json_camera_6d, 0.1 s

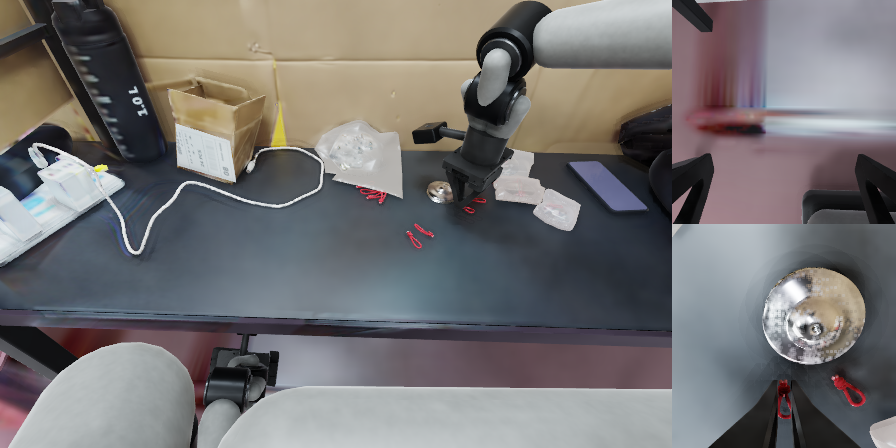R 212 -39 558, -2 70 71, 71 -49 51, 8. L -196 309 748, -10 22 97, 99 10 8, 89. Base. Camera 392, 2 -69 -72
{"right": {"position": [0.212, -0.039, 0.558], "rotation": [-0.705, -0.514, 0.488, 0.709, -0.490, 0.508], "gripper": 0.008}, "left": {"position": [-0.196, 0.309, 0.748], "rotation": [0.082, -0.969, 0.231, 0.991, 0.103, 0.081], "gripper": 0.089}, "base": [0.000, 0.000, 0.000]}

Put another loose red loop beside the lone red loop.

{"right": {"position": [0.198, -0.043, 0.534], "rotation": [-0.738, -0.498, 0.456, 0.675, -0.518, 0.526], "gripper": 0.000}, "left": {"position": [-0.196, 0.310, 0.748], "rotation": [0.081, -0.970, 0.230, 0.992, 0.102, 0.080], "gripper": 0.089}, "base": [0.000, 0.000, 0.000]}
